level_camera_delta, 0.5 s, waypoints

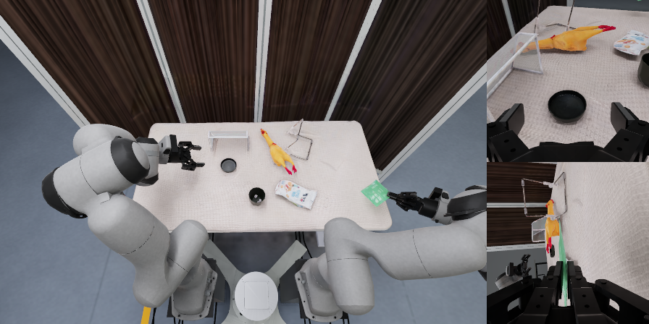R 630 994 430, -82 25 51, 21 97 -14, 5. L -203 951 612, 86 46 22, 25 -1 -97, 85. Camera 1099, -1 85 52, 100 1 0

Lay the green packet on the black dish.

R329461584495499490495 L500500500500500500500
